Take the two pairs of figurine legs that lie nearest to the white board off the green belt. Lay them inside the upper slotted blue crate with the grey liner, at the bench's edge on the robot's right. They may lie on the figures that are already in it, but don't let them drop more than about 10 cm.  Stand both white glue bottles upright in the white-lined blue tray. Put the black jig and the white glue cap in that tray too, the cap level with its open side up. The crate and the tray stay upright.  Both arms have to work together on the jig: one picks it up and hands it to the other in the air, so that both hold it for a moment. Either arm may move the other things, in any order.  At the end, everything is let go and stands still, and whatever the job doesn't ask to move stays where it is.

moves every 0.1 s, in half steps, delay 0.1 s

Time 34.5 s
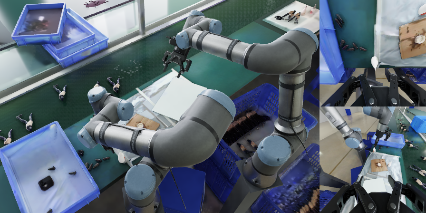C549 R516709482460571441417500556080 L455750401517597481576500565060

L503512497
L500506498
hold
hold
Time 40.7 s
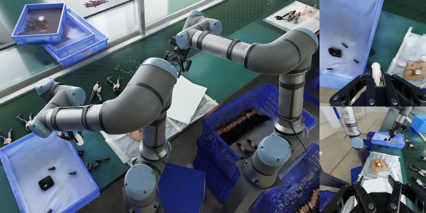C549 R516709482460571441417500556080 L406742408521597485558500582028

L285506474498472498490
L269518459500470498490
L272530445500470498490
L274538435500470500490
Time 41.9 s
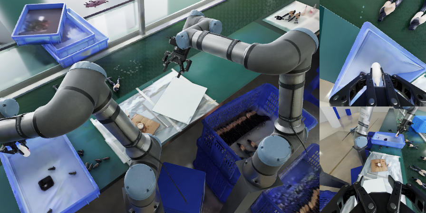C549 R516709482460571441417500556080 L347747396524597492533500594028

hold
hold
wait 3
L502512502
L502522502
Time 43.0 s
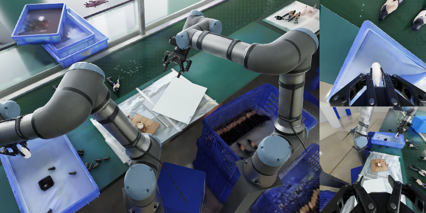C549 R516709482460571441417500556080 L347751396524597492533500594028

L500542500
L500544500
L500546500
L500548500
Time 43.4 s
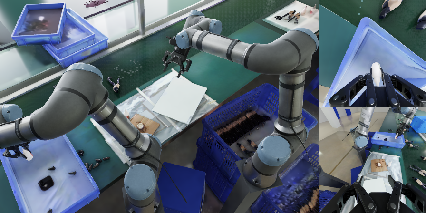C549 R516709482460571441417500556080 L347756396524597492533500594028

L500550500
L500544500
L500534500
L500526500
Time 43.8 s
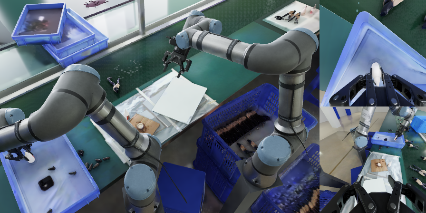C549 R516709482460571441417500556080 L347762396524597492533500594028

L500520500
L500516500
L500512500
L500510500
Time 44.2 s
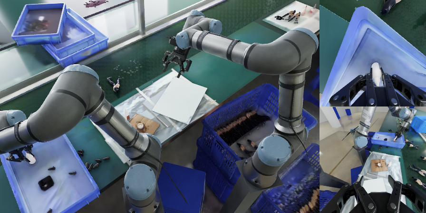C549 R516709482460571441417500556080 L347764396524597492533500594028

L500506500500500498522
L498504500500500498522
L498504502500500500522
L498502502500500500522
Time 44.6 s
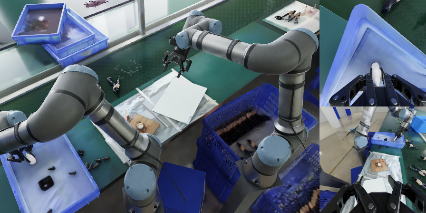C549 R516709482460571441417500556080 L348765396524597492533500594031

L498490500500500500516
L498476500
L498464500
L500454500
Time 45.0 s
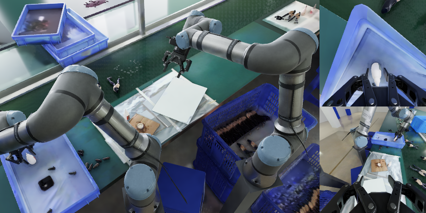C549 R516709482460571441417500556080 L347765396525597492533500594050

L498448500
L500446500
L500450500
L500448500500500500510
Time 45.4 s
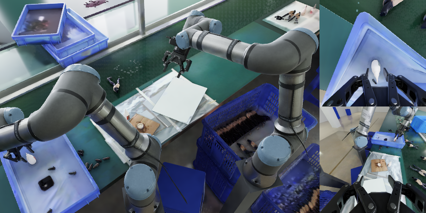C549 R516709482460571441417500556080 L347760396525596492533500594050

L500448500500500500510
L500448500500500500510
L500446500500500502510
L500446500
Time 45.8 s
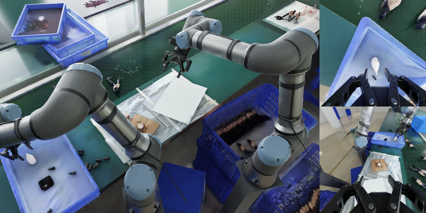C549 R516709482460571441417500556080 L347754396525596492533500594059

L498446500
L498448500
L498460500
L500472500
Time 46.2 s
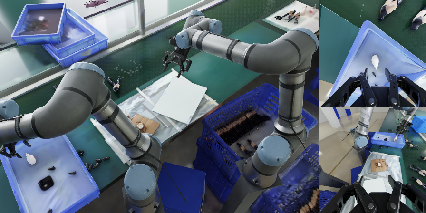C549 R516709482460571441417500556080 L347748396525597492533500594060

L500482500
L500490500
L500492500
L500494500
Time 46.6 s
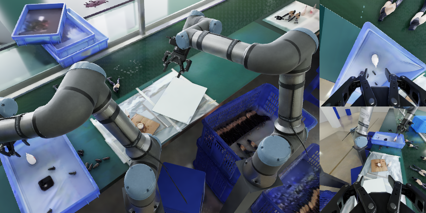C549 R516709482460571441417500556080 L347746396525597492533500594060

L500494500
hold
hold
hold
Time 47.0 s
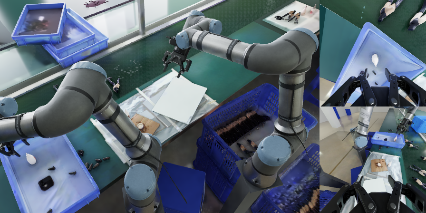C549 R516709482460571441417500556080 L347746396524597491533500594060

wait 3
L507502514500504500500
L526502549502512502500
L560500601503526505500
L605500657505540507500
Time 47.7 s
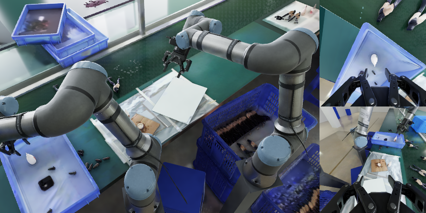C549 R516709482460571441417500556080 L348745398524597491535500594060

L658498710508556512500
L637498674506548509500
L679500696510558510500
L724500707512566513500
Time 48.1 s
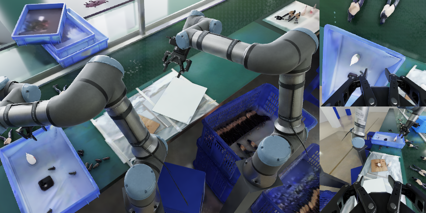C549 R516709482460571441417500556080 L363745419518598489552500585060

L688502665510554510500
L733502674512564511500
L677502622509548508500
L724504628510558508500
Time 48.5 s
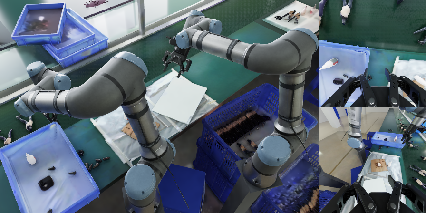C549 R516709482460571441417500556080 L387745441511599490571499570060

L764506624514566509500
L719504596511554506500
L747506588513560507500
L751508568513562507500
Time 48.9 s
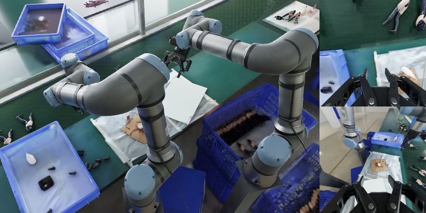C549 R516709482460571441417500556080 L414745456505600493586499551060

L699506547511548506500
L697508534511548504500
L674508521509542504500
L643506512508534502500
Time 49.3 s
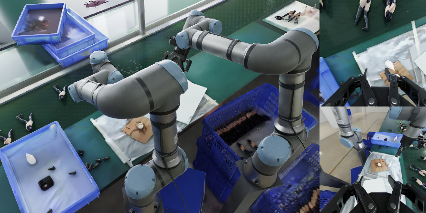C549 R516709482460571441417500556080 L440746463501600497595500531060

L601504507506524501500
L561504503504514501500
L533502501502508500500
L516502499
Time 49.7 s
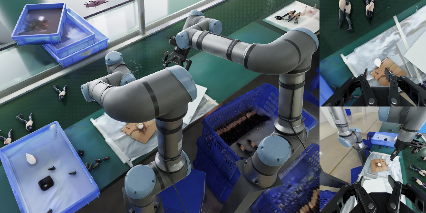C549 R516709482460571441417500556080 L454746464500600500598500520060

L508502500
L504502499
hold
hold
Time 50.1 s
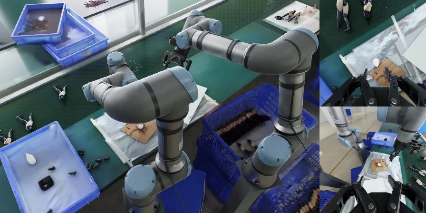C549 R516709482460571441417500556080 L455746464500600500598500518060

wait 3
L502512502
L509534506
L512546509
L511542506
L509532504
L506518501
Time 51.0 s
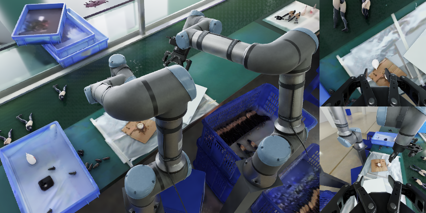C549 R516709482460571441417500556080 L456750465500600500598500518060

L504510501
L502506500
L500504500
hold
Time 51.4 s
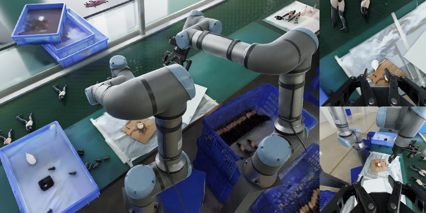C549 R516709482460571441417500556080 L457752465500600500598500518060

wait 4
L500512500
L500524500
L500534500
L500542500
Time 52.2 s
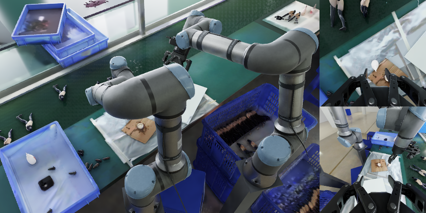C549 R516709482460571441417500556080 L457754465500600500598500518060

L500546500
L500544500
L500542500
L500542502
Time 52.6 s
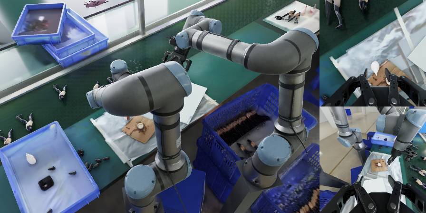C549 R516709482460571441417500556080 L457759465500600500598500518060

L500540502
L500538502
L500534500
L500526500
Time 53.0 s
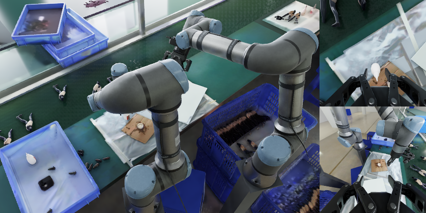C549 R516709482460571441417500556080 L457764465500600500598500518060

L500520500
L500516500
L500510500
L500508500
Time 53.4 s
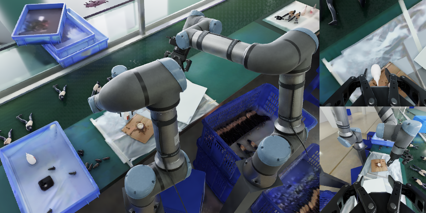C549 R516709482460571441417500556080 L457766465500600500598500518060

L500504500500500500460
L500502500500500500460
L500500500500500500460
hold
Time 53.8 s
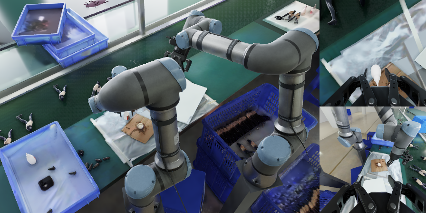C549 R516709482460571441417500556080 L457767465500600500598500518053

L500500500500500500460
L500500500500500500468
L500500500500500500471
L500500500500500500471
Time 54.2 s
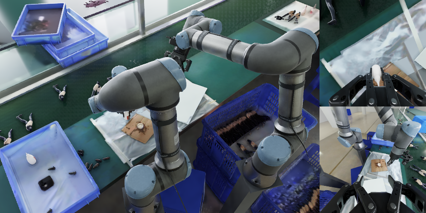C549 R516709482460571441417500556080 L457767465500600500598500518029

L500488500500500500471
L500476500
L500464500
L500454502
L500454502
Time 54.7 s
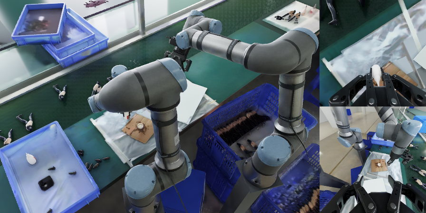C549 R516709482460571441417500556080 L457765465500600499598500518029

L500464502
L500474502
L500484502
L498490502
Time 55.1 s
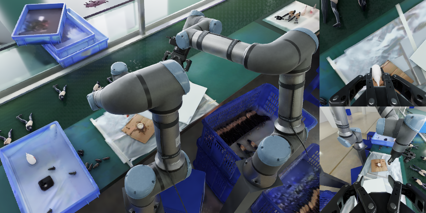C549 R516709482460571441417500556080 L457761465500600500598500518029

L500494502
hold
hold
hold
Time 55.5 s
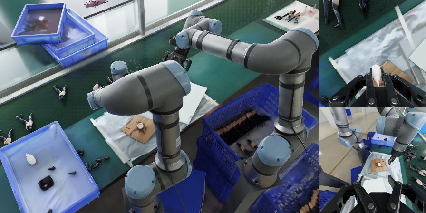C549 R516709482460571441417500556080 L457760465500600500598500518029

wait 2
L484500499500494500490
L444492494500480500490
L385478484500460500490
L315464467500436500490
L249448438500412500490
